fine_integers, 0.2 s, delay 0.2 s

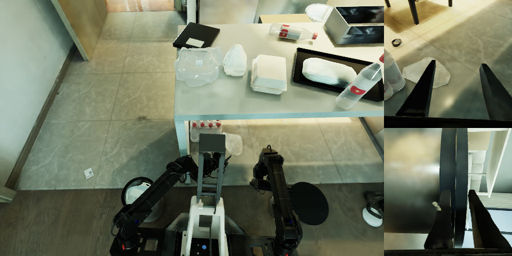R 235 -481 317, -12 -98 -14, -8 -13 99, 14. L 433 -135 354, 68 -71 -16, -72 -69 -1, 40. Camera -112 43 1477, 54 4 -84, 5 -100 -1
23518,-48065,31701,17046,-1539,-467,1352,43306,-13456,35405,18967,-8211,16258,4024

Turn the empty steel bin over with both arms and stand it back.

25382,-45410,29907,16965,-1304,-330,2438,43308,-13456,35413,18964,-8210,16261,4042
